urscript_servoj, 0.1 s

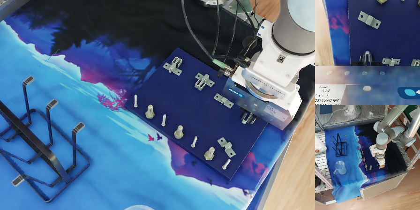R joints 35 -95 120 -115 -89 26, 279 329 52, 0 -1 -100, 17 -99 1, 9. Camera 704 390 725, -39 -30 -87, -68 73 5
servoj([0.6028, -1.6497, 2.0923, -2.0078, -1.5621, 0.4567])
rq_move(232)

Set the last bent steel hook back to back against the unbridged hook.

servoj([0.6068, -1.7139, 2.1484, -2.0004, -1.5614, 0.5193])
rq_move(248)
